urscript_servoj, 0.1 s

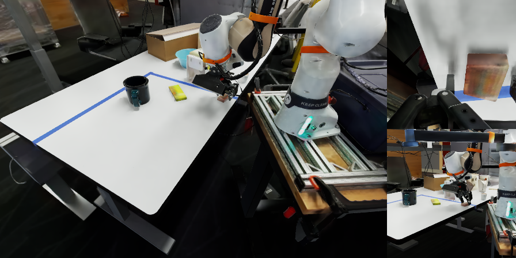R joints -12 3 -20 -164 -56 151 154, 197 225 18, 30 -28 -91, 68 73 -1, 60. Camera -529 407 466, 75 -5 -66, -5 -100 1
servoj([-0.2169, 0.0578, -0.3474, -2.8579, -0.9785, 2.6418, 2.6823])
rq_move(81)

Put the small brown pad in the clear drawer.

servoj([-0.2166, 0.0624, -0.3391, -2.8552, -0.9759, 2.6402, 2.6872])
